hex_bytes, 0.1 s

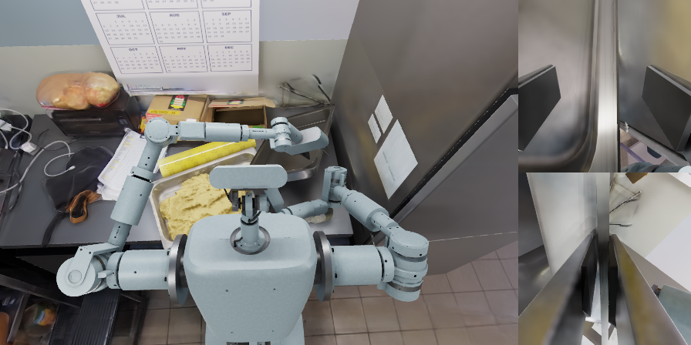R 83 999 608, 33 34 88, -41 -79 46, 8. L 229 957 679, 53 82 23, 85 -53 -10, 70. Camera 1271, 1 85 53, 100 -1 0

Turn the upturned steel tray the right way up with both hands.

800800800800800800FFF7FE7DC7217FF7FB80532F
